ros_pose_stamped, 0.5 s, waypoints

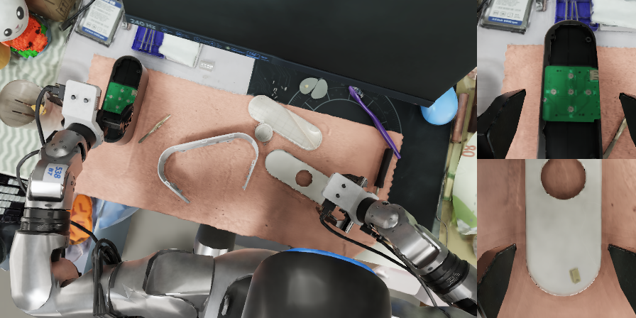R 158 -99 19, 14 48 -87, 95 -32 -2, 71. L 228 358 98, 71 -2 -70, -3 -100 0, 74. Camera 142 92 765, 6 1 -100, 23 -97 0
right_pose: {position: {x: 0.1584, y: -0.0988, z: 0.0187}, orientation: {x: -0.785, y: -0.563, z: -0.204, w: 0.157}}
right_gripper: {position: 0.0714}
left_pose: {position: {x: 0.2282, y: 0.3583, z: 0.0977}, orientation: {x: 0.923, y: -0.015, z: 0.386, w: 0.006}}
left_gripper: {position: 0.0738}

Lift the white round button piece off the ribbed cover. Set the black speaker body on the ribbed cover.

right_pose: {position: {x: 0.2039, y: -0.0282, z: 0.0494}, orientation: {x: -0.716, y: -0.628, z: -0.243, w: 0.185}}
right_gripper: {position: 0.0539}
left_pose: {position: {x: 0.2281, y: 0.3583, z: 0.0977}, orientation: {x: 0.922, y: -0.015, z: 0.386, w: 0.005}}
left_gripper: {position: 0.0744}
